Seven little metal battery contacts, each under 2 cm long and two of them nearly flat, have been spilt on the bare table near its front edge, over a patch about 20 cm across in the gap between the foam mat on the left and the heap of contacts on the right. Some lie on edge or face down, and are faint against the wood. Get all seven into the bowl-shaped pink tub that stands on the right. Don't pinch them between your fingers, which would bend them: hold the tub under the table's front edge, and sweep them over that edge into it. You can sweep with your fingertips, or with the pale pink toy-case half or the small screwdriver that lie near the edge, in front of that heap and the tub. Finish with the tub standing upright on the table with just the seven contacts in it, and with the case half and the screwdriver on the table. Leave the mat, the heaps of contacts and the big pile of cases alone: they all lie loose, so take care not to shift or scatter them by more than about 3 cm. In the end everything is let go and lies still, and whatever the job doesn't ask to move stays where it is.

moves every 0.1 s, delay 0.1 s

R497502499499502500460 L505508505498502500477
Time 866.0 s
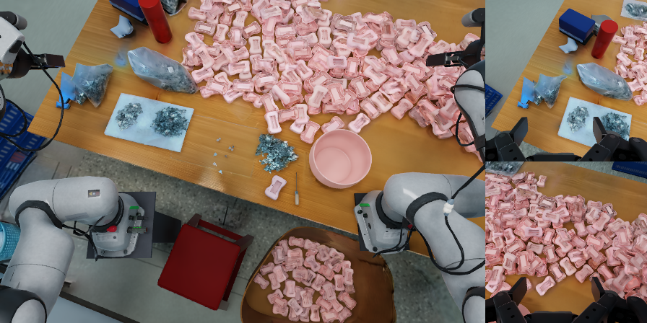C575 R634677369498588548600499506090e622635218 L368675362499586550600497506090e390635212

R495504498499503501460 L509517510495504501477
R488509496497507502461 L520535522490508502478
R483513494496510503477 L530549534486512503493
R477517491495513503492 L539562544482514504500
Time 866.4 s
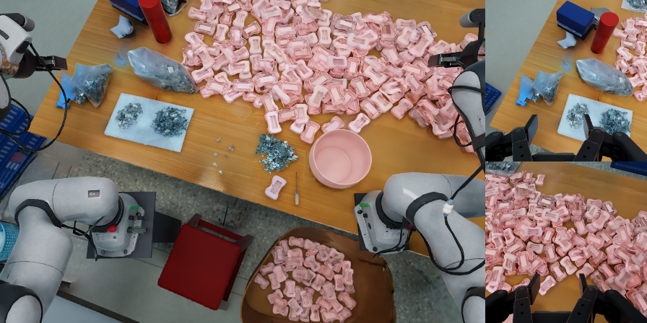C575 R633678368499588547600500502054e621635218 L370681364500589546600498503067e389631216

R474519490494515504500 L543569550479516504500
R474520488494516504500 L546570552478517504500
R475520488494516504500 L548568552478517504500
R476519488494517504500 L556566544479517504500
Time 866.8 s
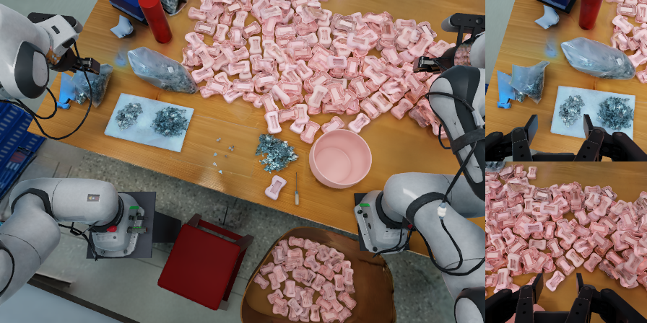C575 R625684366503591542599502489050e619635218 L381702375501596528599502489067e384616239

R477519488494517505500 L563564536480516503500
R477519488494517505500 L571556519483515502500
R477520488494517505500 L577549504486514501500
R477520489494517504500 L580536486491511501500
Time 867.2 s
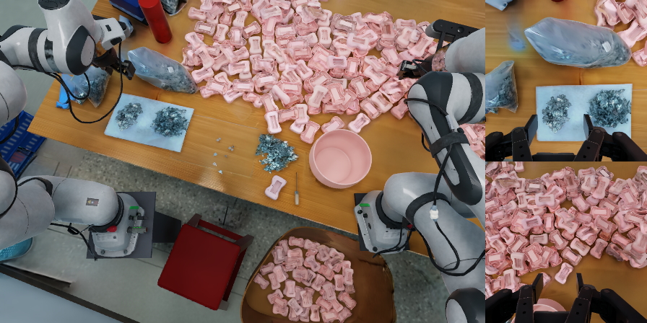C575 R617690363505593536596505473050e616635218 L399723382500600507596502472067e386607268

R476520489494517504500 L581526472494508500500
R476520490493517504500 L580516460498505500500
R476520490493517505500 L577510452500504499500
R476521491493517505500 L575509446501503499500
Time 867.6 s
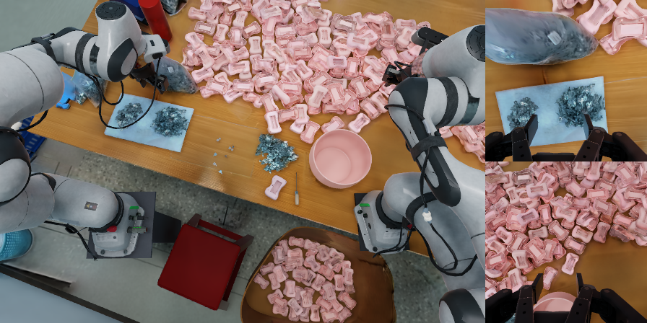C575 R610696359507595531591507458050e613635219 L424733375499600499593501463067e390607277

R476521491493517505500 L572509442501503499500
R475520491493517505500 L570507441501503499500
R475520491493517505500 L570506441502503499500
R474519491493517505500 L570506442502502498500
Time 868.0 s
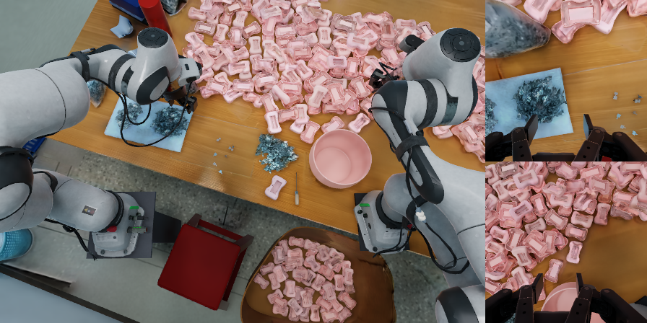C575 R602704356508597523581508442050e611633221 L450738357498600498591501458067e393608275

R474519491492517505500 L570507443502502498500
R473518491492517505500 L571509443501502499500
R472518491492517505500e483490515 L572512444500503499500
R471517492492517505500e483490516 L576513445499503499500
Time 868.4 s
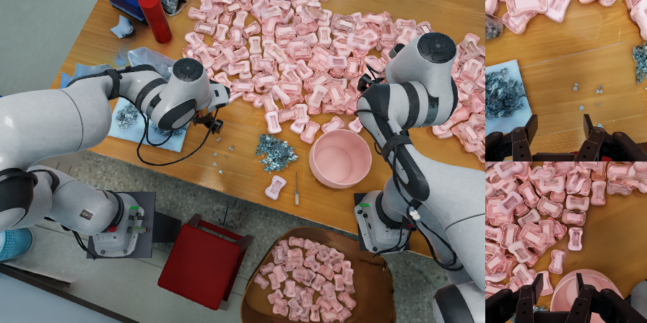C575 R595710353507598517572507431050e609632223 L469739341499600501589501455067e396608273

R471517492492517505500 L579513447499503499500
R471520492492516505500 L580514449499503499500
R470522491492516505500 L580515450499503500500
R470528490492516505500 L580520451499503500500
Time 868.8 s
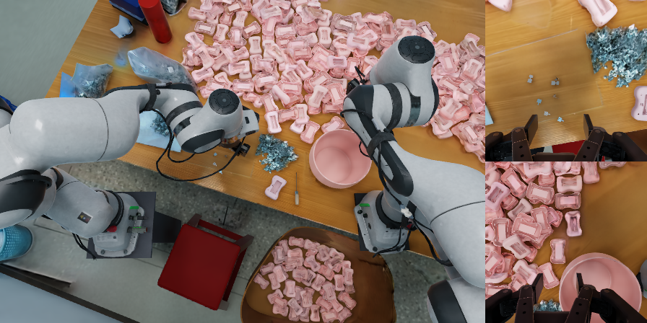C575 R587717349505599509558505419050e606629226 L493743322500600501587501452067e405610280

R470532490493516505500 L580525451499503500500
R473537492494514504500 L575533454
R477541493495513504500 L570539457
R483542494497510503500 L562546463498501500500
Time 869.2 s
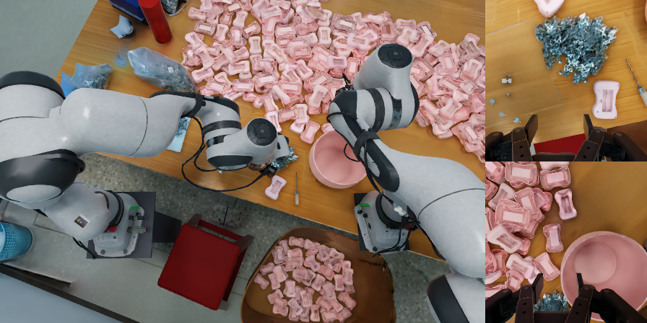C575 R580725345503600503548501412050e604627230 L512750308500600501586501449067e416615290

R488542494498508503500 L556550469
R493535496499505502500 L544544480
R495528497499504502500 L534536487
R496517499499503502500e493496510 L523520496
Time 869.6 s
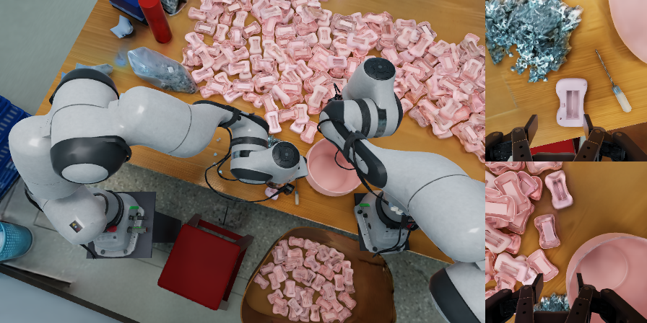C575 R576738343502600500543500410050e603623236 L527765297499600498585500448067e431626299

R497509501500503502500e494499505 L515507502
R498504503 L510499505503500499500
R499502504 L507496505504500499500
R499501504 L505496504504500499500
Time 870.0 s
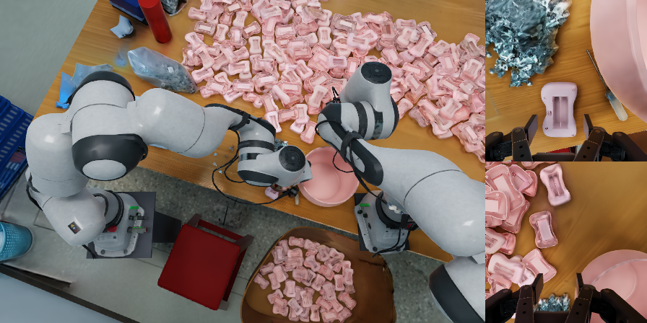C575 R576740342501600499541499409050e602622237 L529768297499600497586499448067e436629301

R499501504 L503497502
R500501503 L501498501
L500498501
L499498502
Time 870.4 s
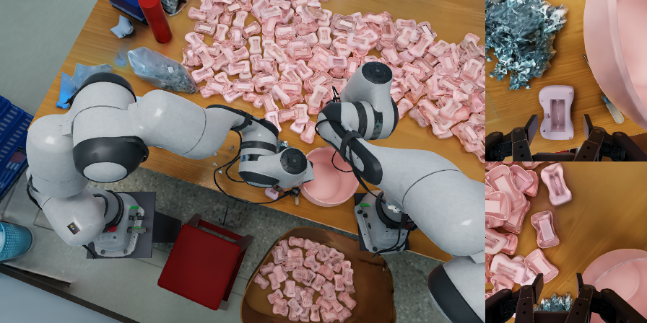C575 R576740343500600500540500408050e602622237 L531767297500600500586500448067e436630300

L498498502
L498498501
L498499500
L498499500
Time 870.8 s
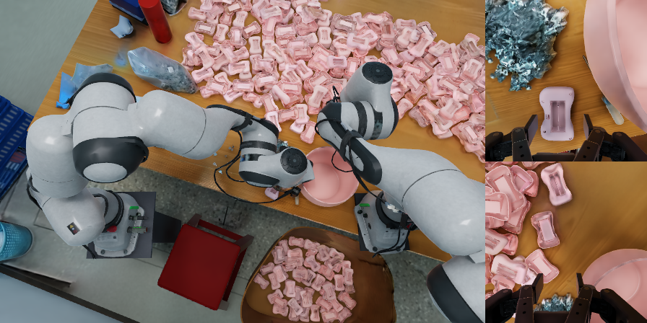C575 R576740343500600500540500408050e602622237 L531767297500600500586500448067e436629300

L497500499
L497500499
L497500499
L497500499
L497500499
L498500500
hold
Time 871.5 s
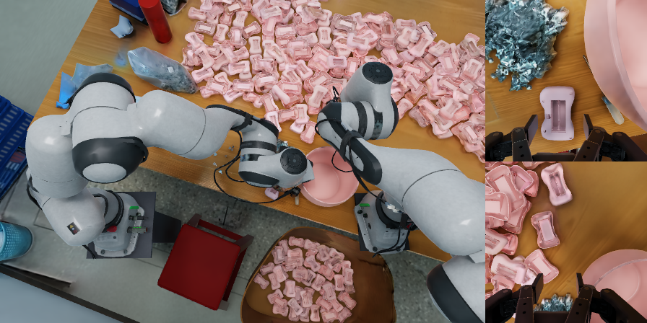C575 R576740343500600500540500408050e602622237 L530767297500600500586500448067e436629300

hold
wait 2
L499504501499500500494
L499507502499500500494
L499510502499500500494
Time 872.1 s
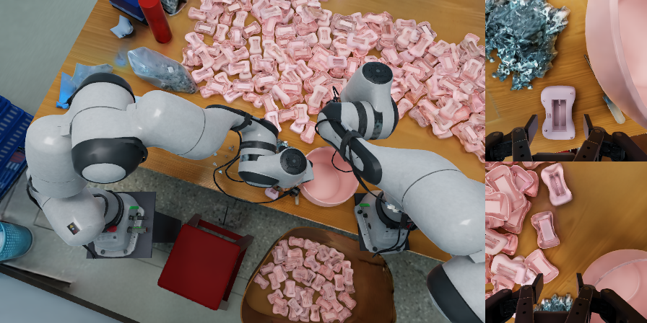C575 R576740343500600500540500408050e602622237 L530767297499600500586501448064e436629300

L500512503
L502510502
L504509500
L505508499
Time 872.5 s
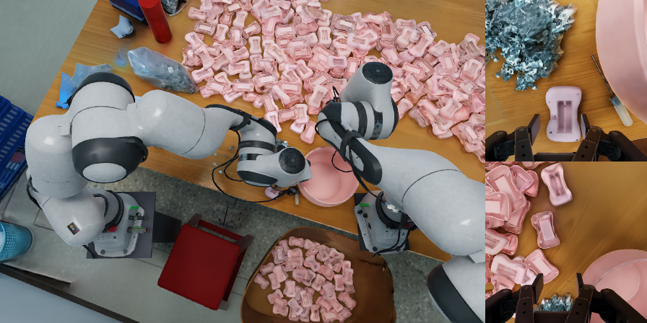C575 R576740343500600500540500408050e602622237 L528768298498600501586502449061e436629300

L506507499
L506507499
L506507499
L506507499
L505506499
L504504499
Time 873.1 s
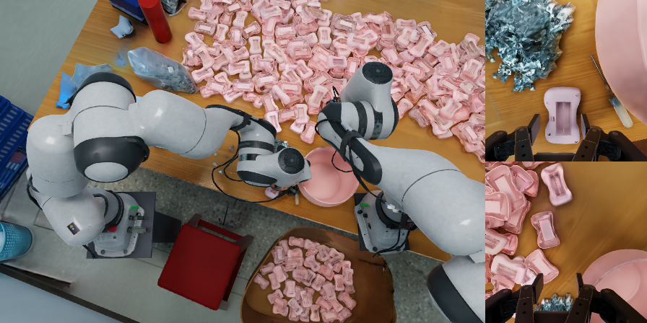C575 R576740343500600500540500408050e602622237 L529770298499600500586501448061e436630300

L503501500
L503499501
L503498501
L502498501
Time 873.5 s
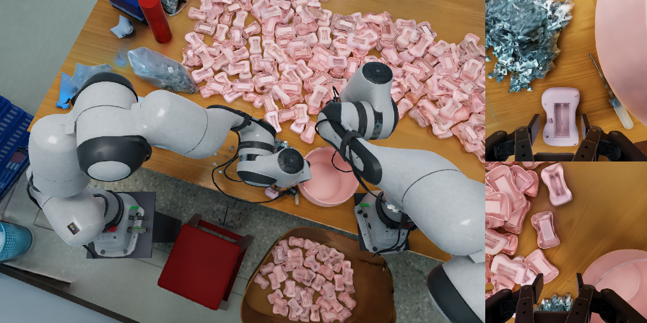C575 R576740343500600500540500408050e602622237 L530770298500600500586500449061e437631301

hold
hold
hold
hold
L499500500500501501460
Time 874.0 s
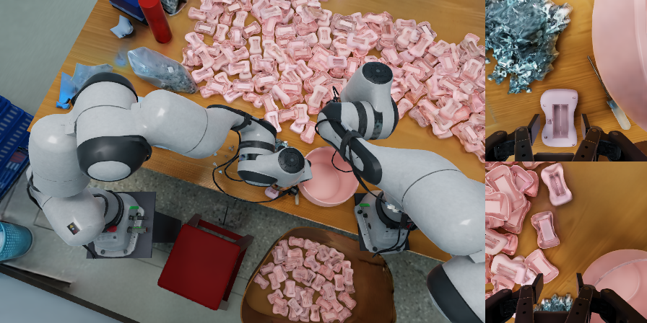C575 R576740343500600500540500408050e602622237 L530770298500600500586500449061e437631301

L499500500500501500460
L499500500500500500460
L500500500500500500460
L499500500500500500460
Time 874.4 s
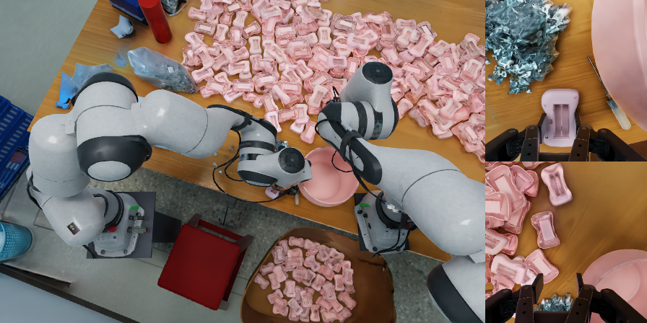C575 R576740343500600500540500408050e602622237 L530770298500600500586500448041e437631301

L499500500500500500460
L499500500500500500460
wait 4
L496489501
L492477502
L482465509500504500490
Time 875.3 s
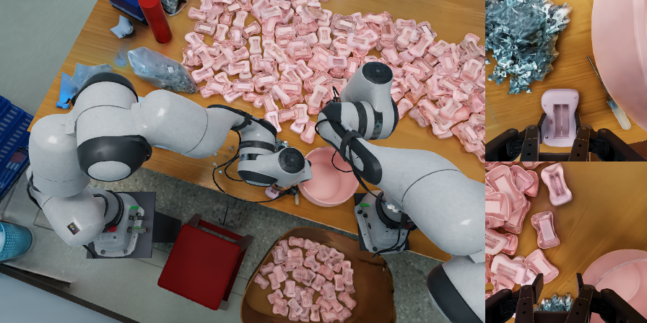C575 R576740343500600500540500408050e602622237 L530770298500600500585500448041e435629301

L471455515500508500490
L458461523500514500490
L447472529500519500490
L441483531500522500490
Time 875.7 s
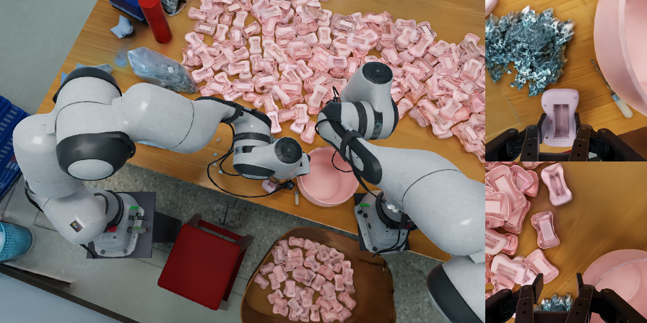C575 R576740343500600500540500408050e602622237 L525761304500600500579500438041e430625300

Re495504497 L441491530499523500490
R496499496500498500506e497505493 L444493529499524499490
R493499492500496499506 L447494529499524499490
R486498484500493499506 L452493528500524498490
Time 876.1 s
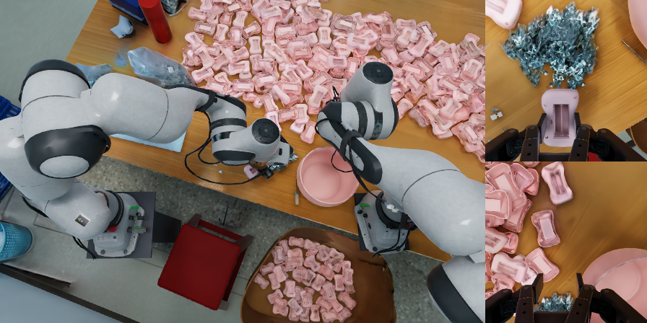C575 R575740343499600500541501409056e602623237 L507760317498600499557501418041e419619299

R479496477500490498500 L457493528500524498490
R475495471500488498500 L465493527501524498490
R473494468500487498500 L471493526501525498490
R473493468500487498500 L480494524500525498490
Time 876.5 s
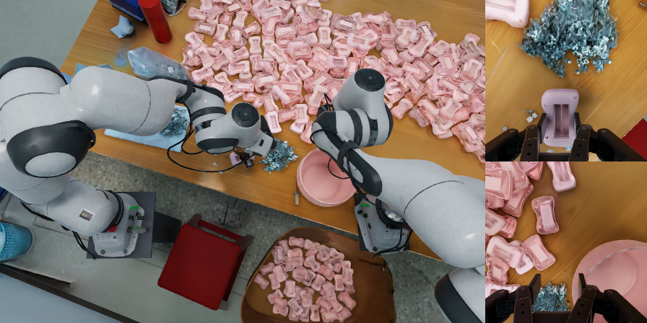C575 R568740336499600500551501414056e606624233 L496760327498600500532500405041e413616299

R473493468500487498500 L485495524500525498490
R475495471500488499500 L491496524500524497490
R476496473499489499500e507513482 L495497524500524497490
R482503480499491499500e499509489 L499498524500525498490
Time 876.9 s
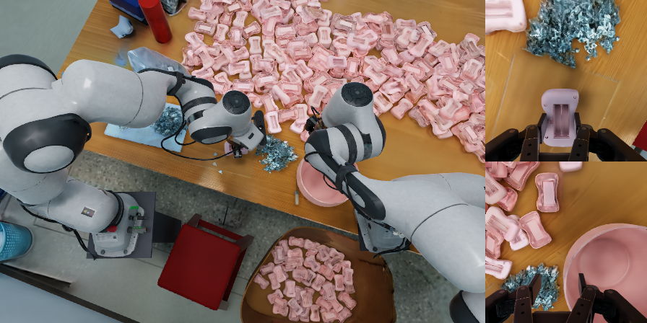C575 R560739327499600501562502422056e611627228 L492759335498600499505499400041e411616301

R487508486499494498500 L504499525500525498490
R493514492499496498500 L509501526500526498490
R496518496 L512503527499526499490
R498521500 L514506527499526499490
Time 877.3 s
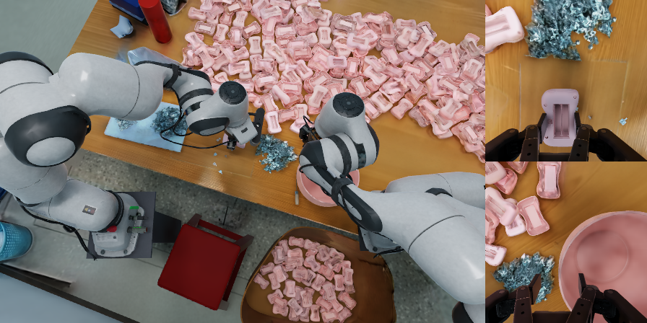C575 R557741323499600501566501425056e612628226 L491759342499600501480501402041e410617303

R499525502 L514509526499525499490
R499524502 L513513521498520499490
R497521500496500500500 L511517517498515500490
R496516499496500500500e484489519 L508521511499509500490
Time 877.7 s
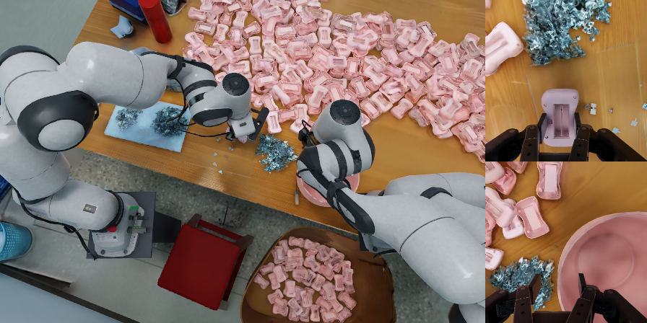C575 R558746324500600504566503425056e609629226 L494761349500600501457501410041e411620310

R495511498496500500500e487492515 L506523507499505500490
R495508498496500500500 L505520504
R494505499497500500500 L507516502
R493504498497500500500 L507509502
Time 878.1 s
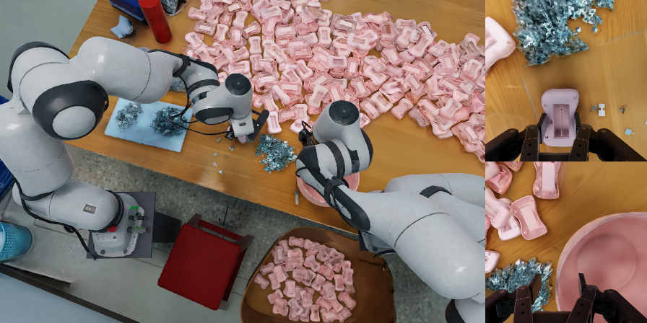C575 R558748324501600503566502425056e608628228 L494768350498600499451498413041e412624316

R493504498497500501500 L507504502
R493504498497500501500 L507500503
R494503499 L507499503
R495502500 L506499503
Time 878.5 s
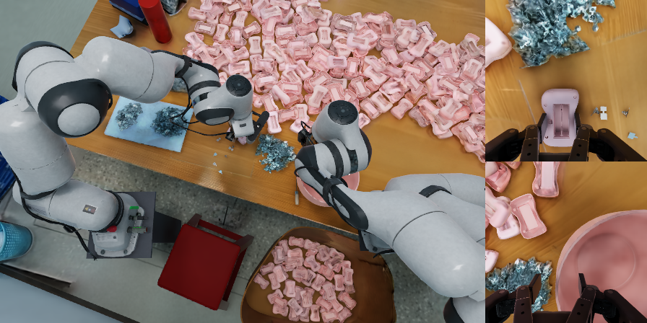C575 R558749324501600502566501425056e607627229 L494769350498600499451498413041e413625317

R497501500 L505500502
L503500501
hold
hold
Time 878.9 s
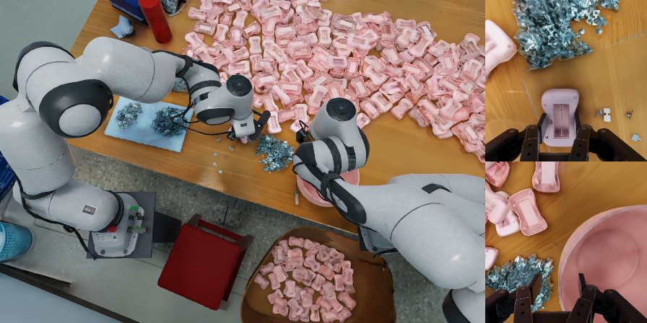C575 R556750323499600499566500425056e605625231 L496769351500600500450499413041e414625317

R502499500
R502499500
R502499500
R502499500
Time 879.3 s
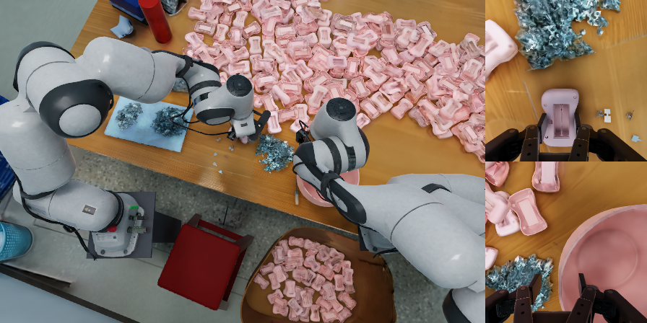C575 R556750323499600499566500425056e605625231 L496769351500600500451500413041e414625317

R502499500
R502499500
R502499500
R502499500
R502499501
R503499501
R503499501
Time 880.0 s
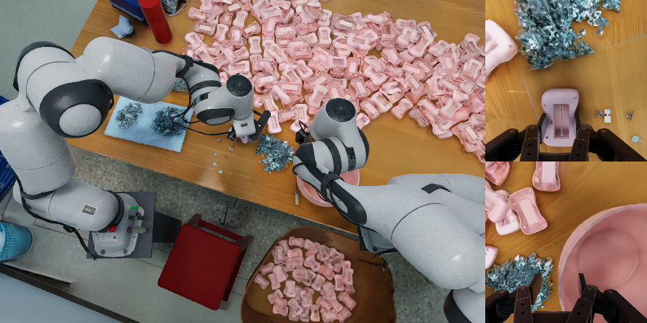C575 R556750323499600499566500425056e606625231 L496769351500600500451500413041e414625317

R503499501
R503499501
R503499501
hold
hold
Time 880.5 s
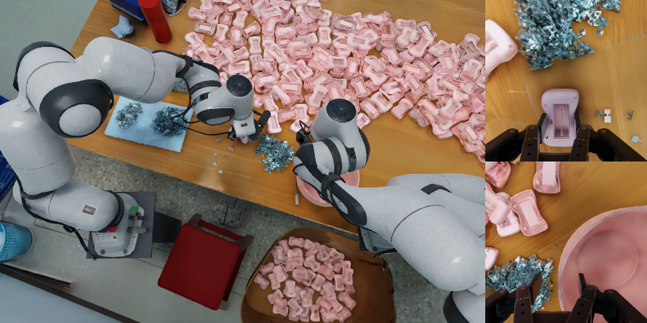C575 R557750324500600500566501425056e606626231 L496769351500600500451500413041e414625317

hold
hold
hold
R499500499499500500460
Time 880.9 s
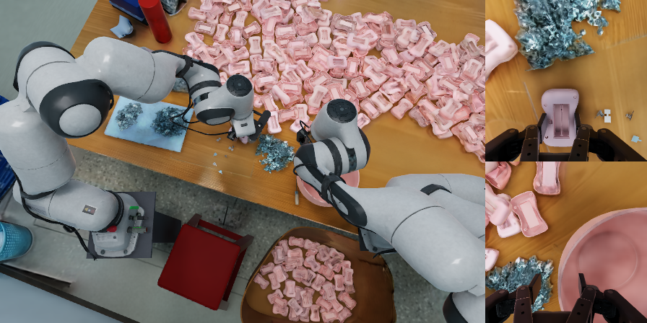C575 R557750324500600501566501425056e606626230 L496769351500600500451500413041e414625317

R499500499499500500460
R499500499499500500460
R499500499499500500461
R499500499499500500476
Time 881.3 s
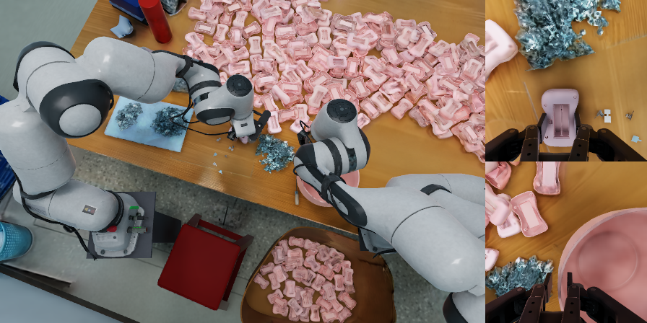C575 R557750324500600501566501425020e606626230 L496769351500600500451500413041e414625317

R499500499499500500485
R499500499499500500493
R499500499499500500493
R499500499499500500493
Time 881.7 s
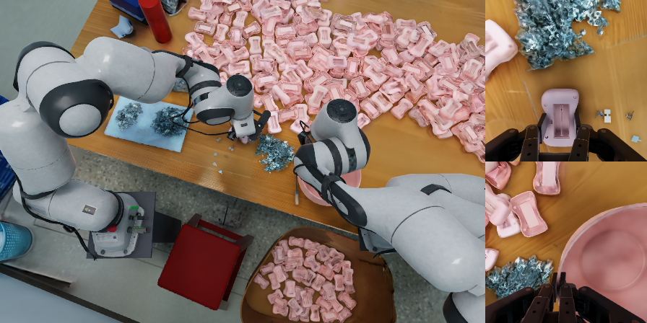C575 R557750323500600500566500425007e606626230 L496769351500600500451500413041e414625317

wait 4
R497489499
R495478498500498500493
R488463491500493500493
R483452484502489501493
R477458471503482501493
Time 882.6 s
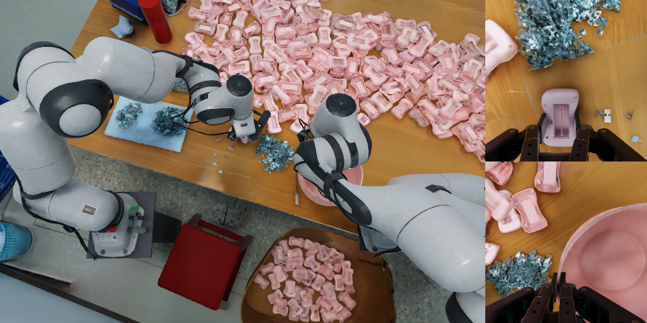C575 R555742321500600496570497429007e610627228 L496769351500600500451500413041e414625317

R474468462504476501493
R474482455505471500493
R475491453504469500493
R474495453503468500493
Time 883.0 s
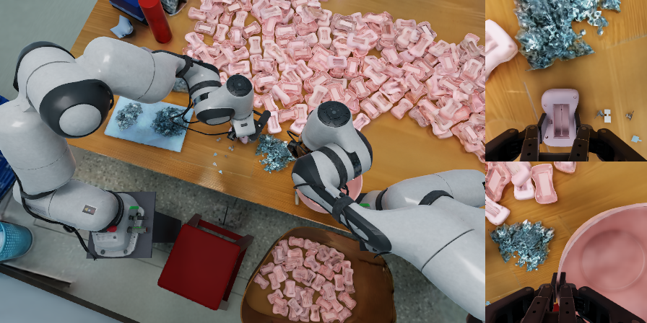C575 R547735310500600498584499445007e619629224 L496769351500600500451500413041e414625317

R473498453503467500493
R470499453502467500493e516506494
R467500451501467501493
R463501448501468501493
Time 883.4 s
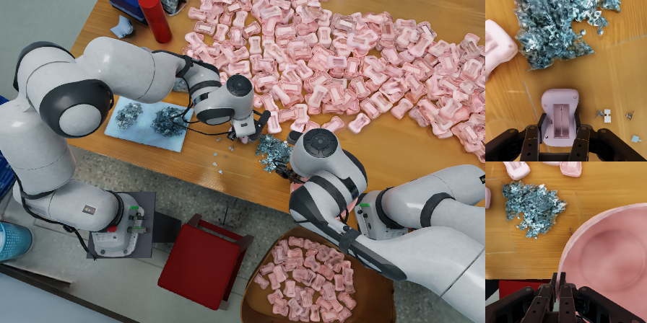C575 R538734293501600500598499479007e627631222 L496769351500600500451500413041e414625317

R460502445499468501493
R456504441498468501493
R453505438497468501493
R449506435496467501493
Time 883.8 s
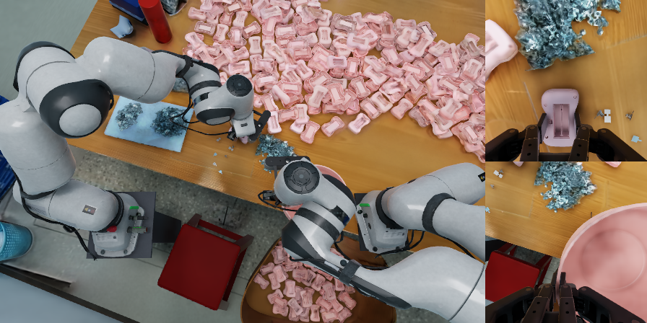C575 R529733280502600504600498506007e629631221 L496769351500600500451500413041e414625317

R445506435495467502493
R442506435495467502493
R440506437495467501493
R438506438495468501493
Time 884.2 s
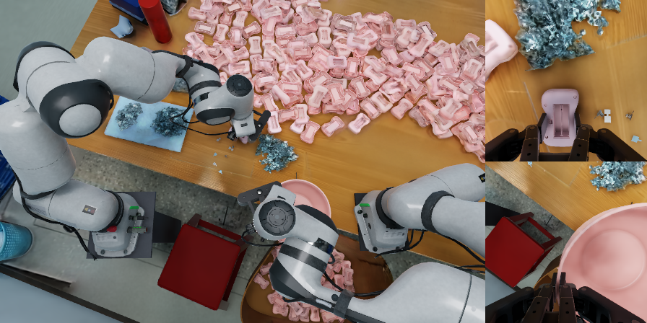C575 R517734261501600504592497538007e624629224 L496769351500600500451500413041e414625317

R437505437495468501493
R435511440495467501493
R434517443495467501493
R433533455496468501493
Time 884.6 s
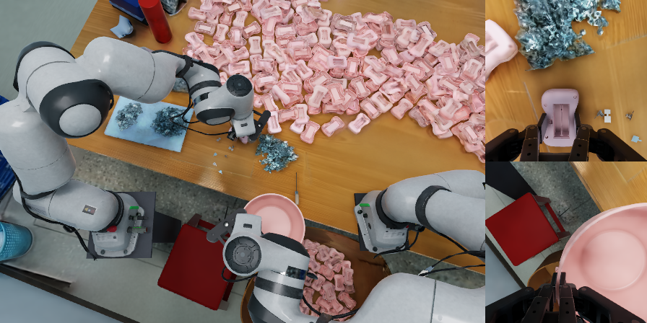C575 R501738243502600503576496565007e611628226 L496769351500600500451500413041e414625317

R433546466497470502493
R437559482498473502493
R440570494499477503493
R442579502499480503493
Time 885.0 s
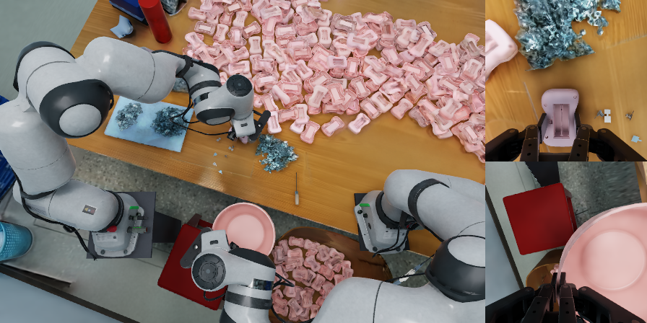C575 R486750234503600500554498584007e593635227 L496769351500600500451500413041e414625317

R442584504500481503493
R442585504500482504493
R441584502500482504493
R440582500499482504493
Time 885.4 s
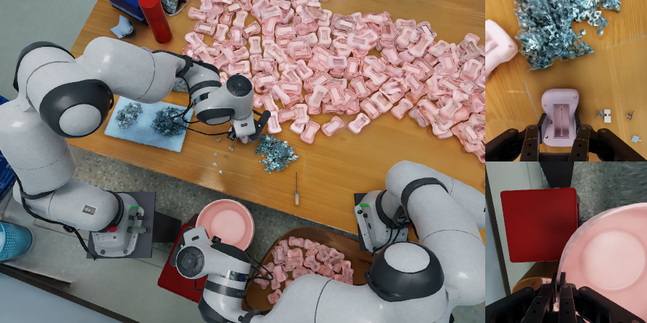C575 R472777239504600502535497593007e575654226 L496769351500600500451500413041e414625317

R440580498498482505493
R446568502497484505493
R452558506497487505493
R466537516496491505493
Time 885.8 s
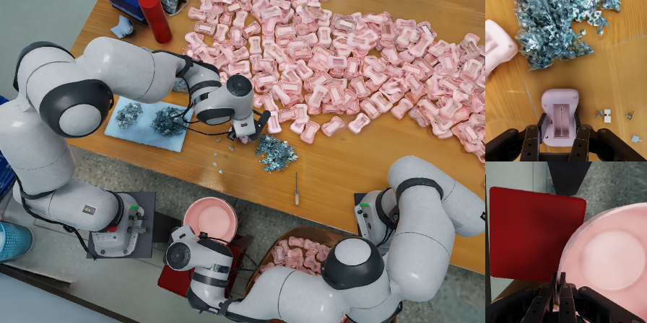C575 R461799244505600504520495598007e562672229 L496769351500600500451500413041e414625317

R476520523496494505493
R485505529495496506493
R491495531495498506493
R494492526495499506493
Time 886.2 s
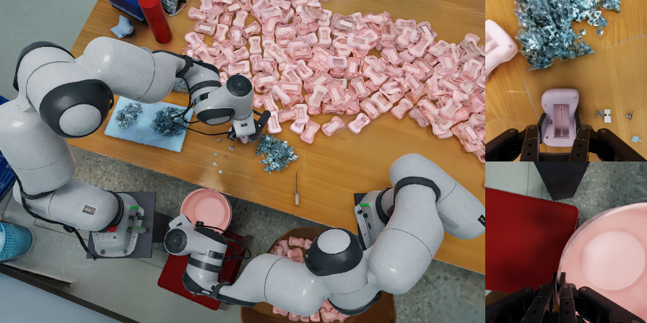C575 R459805255505600504515496599007e557679234 L496769351500600500451500413041e414625317

R497491520496499505493
R497490507496500505493
R495489497496500505493
R493489491496500506493
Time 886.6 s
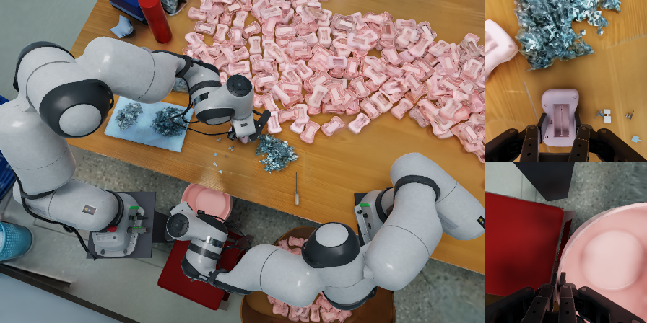C575 R460806263505600504515495599007e556678236 L496769351500600500451500413041e414625317

R492490489496500506493
R493490490496500506493
R493491490496500506493
R496492491497499504493
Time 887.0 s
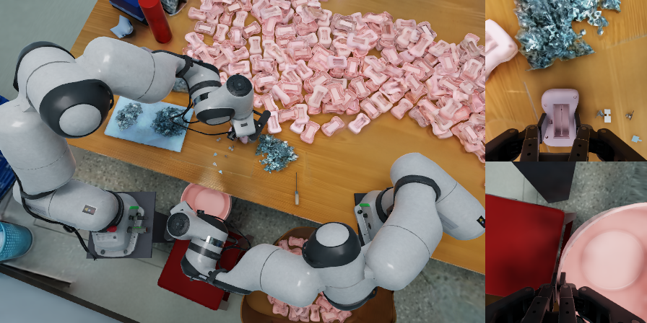C575 R458805262503600503515497599007e556677236 L496769351500600500451500413041e414625317

R499494493498500502493
R500497495
R500500498
hold
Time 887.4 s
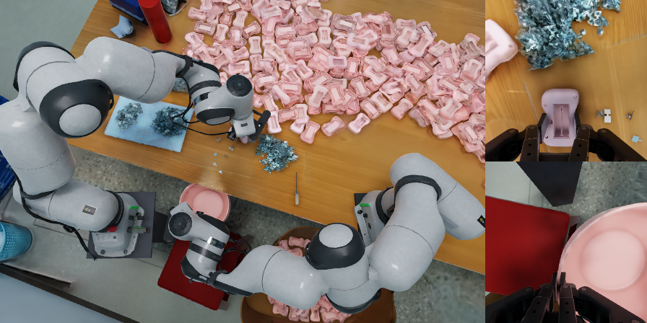C575 R458803260501600500515500599007e557675235 L496769351500600500451500413041e414625317

R499503501
R499502501
R498501501
R498501501
R498501501
R498501501
R498501501
R498501501
R498501501
R498501501
R498501501
R498501501
R498501500
R498501500
hold
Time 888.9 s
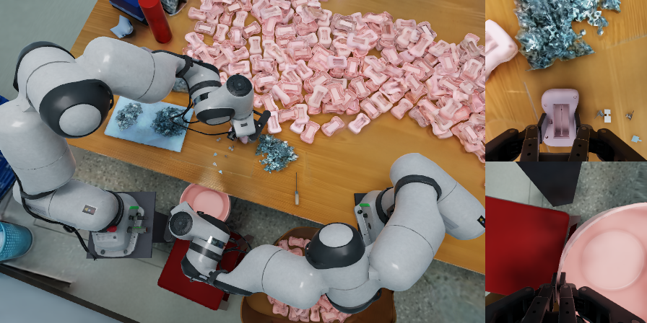C575 R458803260501600500516500599007e557675235 L496769351500600500451500413041e414625317

hold
R500502500
R500502500
hold
hold
